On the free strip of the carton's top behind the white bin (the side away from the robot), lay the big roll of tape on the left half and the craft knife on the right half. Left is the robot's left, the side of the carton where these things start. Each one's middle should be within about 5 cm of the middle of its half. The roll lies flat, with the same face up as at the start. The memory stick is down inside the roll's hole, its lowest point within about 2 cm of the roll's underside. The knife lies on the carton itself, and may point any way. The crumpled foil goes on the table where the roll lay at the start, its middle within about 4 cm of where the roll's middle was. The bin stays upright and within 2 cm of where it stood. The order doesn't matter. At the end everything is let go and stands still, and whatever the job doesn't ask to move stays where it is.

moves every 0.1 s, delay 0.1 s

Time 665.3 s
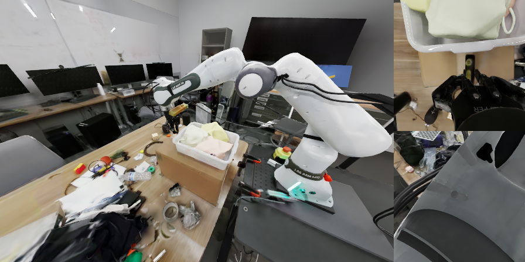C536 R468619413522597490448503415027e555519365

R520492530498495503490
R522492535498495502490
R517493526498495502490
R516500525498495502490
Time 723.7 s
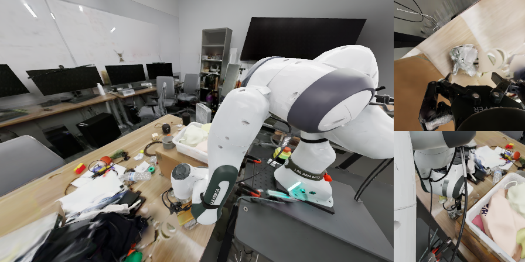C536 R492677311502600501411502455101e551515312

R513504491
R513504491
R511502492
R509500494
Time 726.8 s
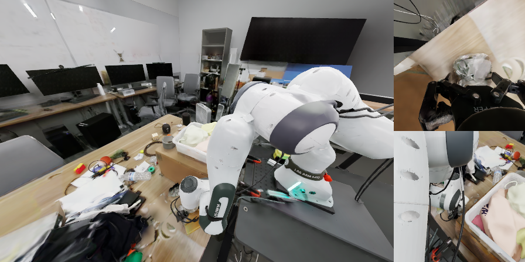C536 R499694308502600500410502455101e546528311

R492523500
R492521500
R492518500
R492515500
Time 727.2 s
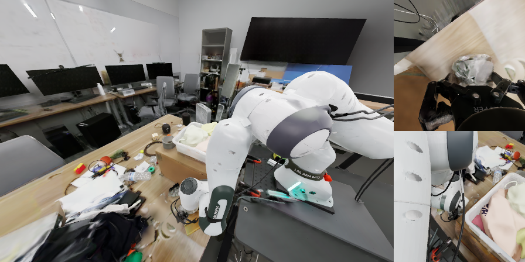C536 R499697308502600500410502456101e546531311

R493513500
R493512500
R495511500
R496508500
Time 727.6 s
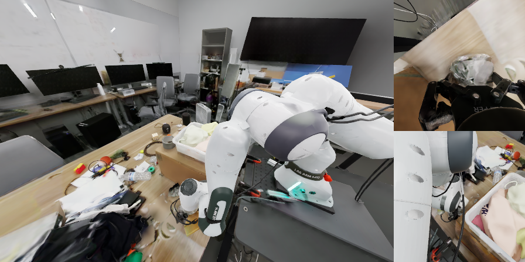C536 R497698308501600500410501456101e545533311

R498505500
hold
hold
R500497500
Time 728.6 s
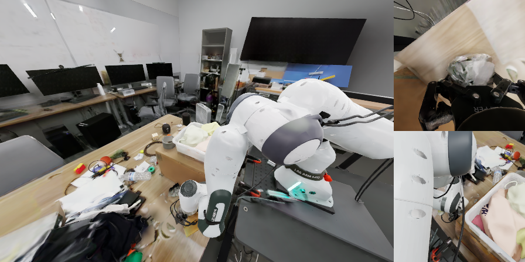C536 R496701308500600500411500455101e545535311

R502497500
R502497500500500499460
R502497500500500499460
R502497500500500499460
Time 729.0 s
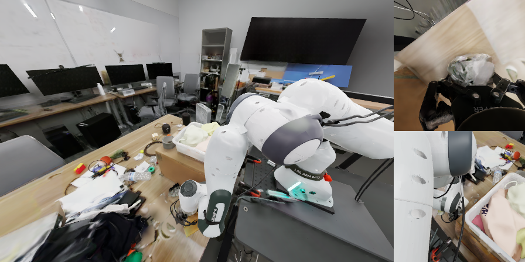C536 R496700308500600500411500455087e545535311

R502498501500500499460
R503500501500500499460
R503500501500500499460
R502500500500500499460
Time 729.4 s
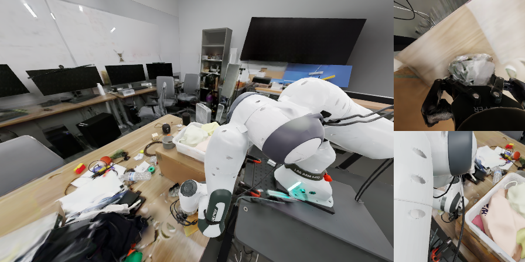C536 R497700308500600500411500455084e545535311

hold
hold
hold
hold
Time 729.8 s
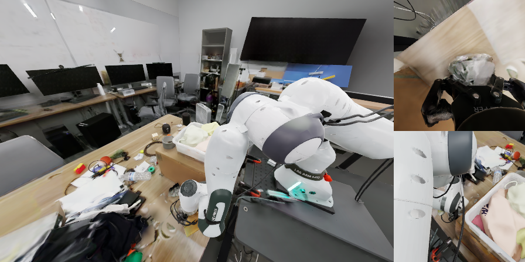C536 R497700308501600500411501455084e545534311

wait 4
R499493501
R499486501
R497475501
R495466501
R483465502
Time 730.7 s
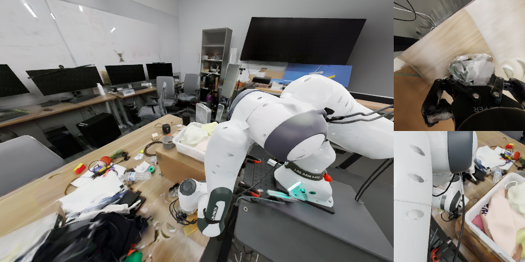C536 R495696308501600500411500455085e546531311

R472468504
R477478504
R470490504
R463499503
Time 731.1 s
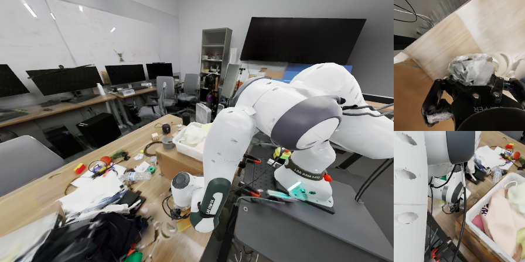C536 R489686308501600499411501455085e547525312

R461505503
R455513503
R456521503
R463525503
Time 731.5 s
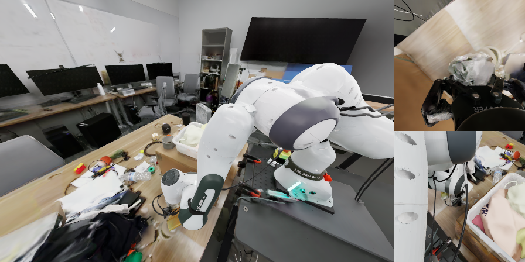C536 R479684308502600498410501456085e546527312

R471532503
R478535503
R483535503
R486529503
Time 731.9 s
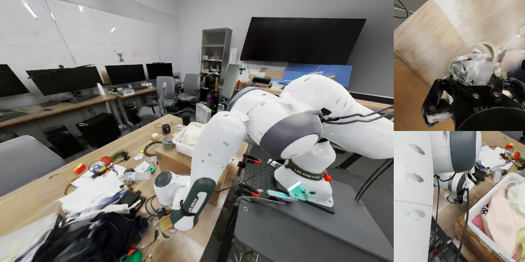C536 R473690308502600498410501456085e545534313

R489526503
R490523502
R491522502
R492522502
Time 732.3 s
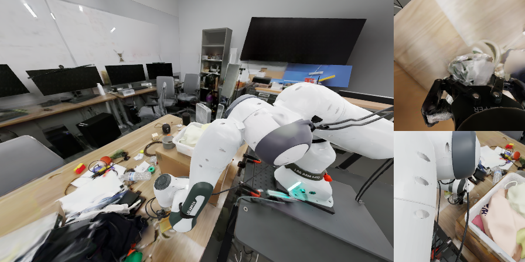C536 R472694309502600498410501456085e544539313

R493522502
R493522502
R494519502
R494516502
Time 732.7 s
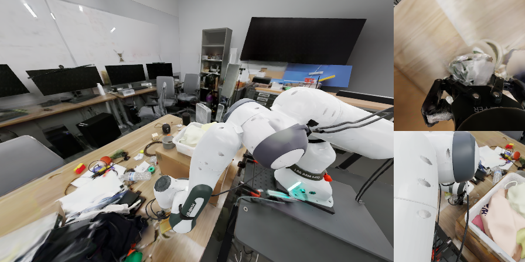C536 R472697309502600499411501455085e544542313

R494514502
R494512502
R494511502
R495510502
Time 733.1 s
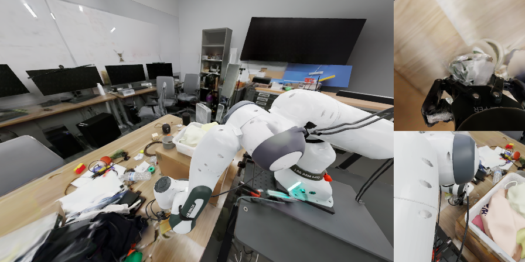C536 R471698308501600499411501455085e544544313

R497508502
R498505502
hold
hold
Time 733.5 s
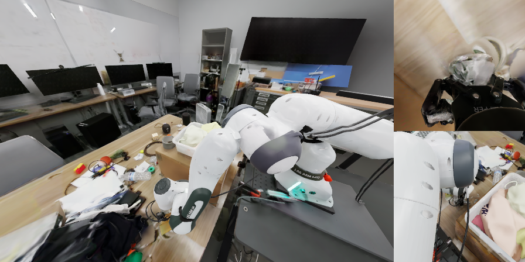C536 R470700309501600500411501454085e543546313

hold
hold
hold
hold
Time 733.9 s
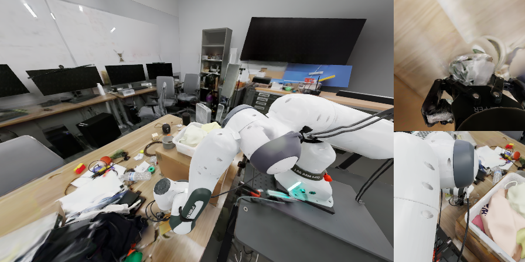C536 R470700309501600500411501455085e543546313

hold
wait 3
R502499500500500500516
R502499500500500500516
R502499500500500500516
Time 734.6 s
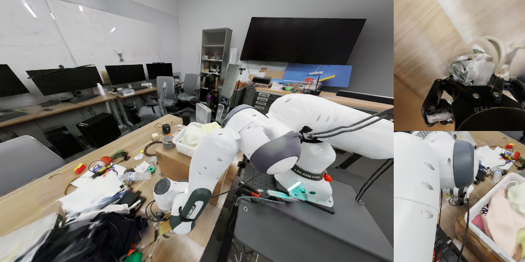C536 R470700309501600500411501455089e543546313

R501499500500500500512
hold
R500498499
R500498499
R500498499
R500498499
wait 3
R500490500
R499481500
R500464500
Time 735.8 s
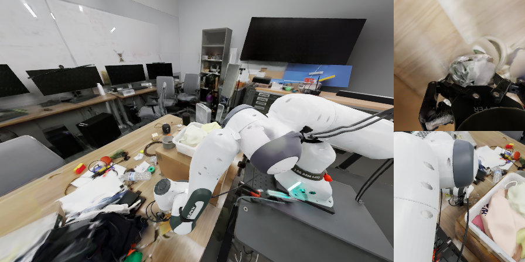C536 R470700309501600500411501455100e544544313

R501450500
R503438500
R506431500
R509433500
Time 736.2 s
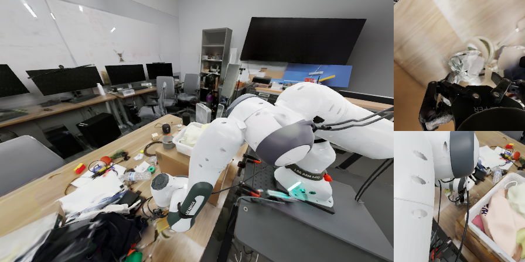C536 R467686309498600500411499455100e545534312

R512438500
R512457500
R512475500
R511490500
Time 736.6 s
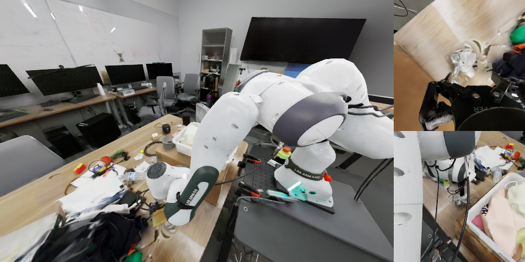C536 R468671309499600500410499456100e548522312

R508498501
R505500500
R502499500
hold
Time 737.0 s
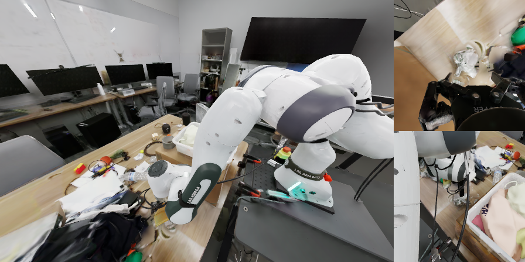C536 R470671309500600500410500456100e549520312

hold
R499498499
R499498499
hold
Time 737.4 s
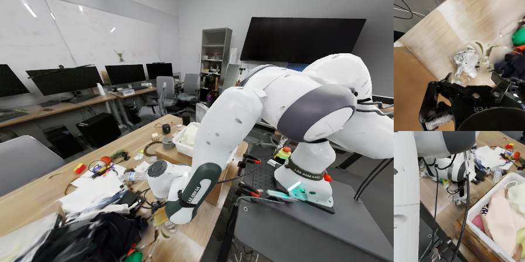C536 R471670309501600500410501456100e549519312

hold
hold
hold
hold
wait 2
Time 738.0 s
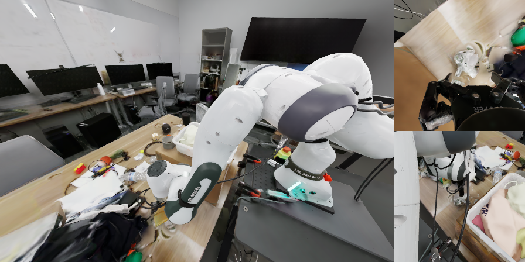C536 R470670309501600500411501455100e549519312

hold
hold
hold
hold
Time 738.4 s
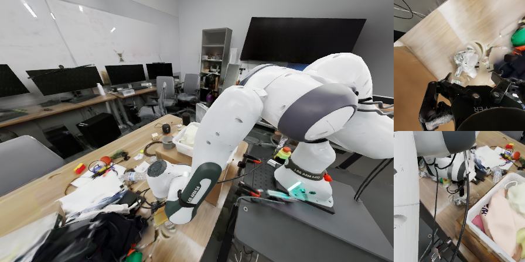C536 R470670309501600500411501455100e549519312

hold
hold
hold
hold
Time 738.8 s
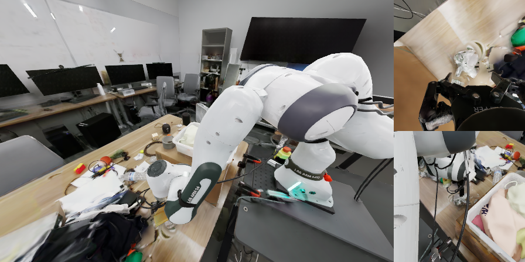C536 R470670309501600500411501455100e549519312

done
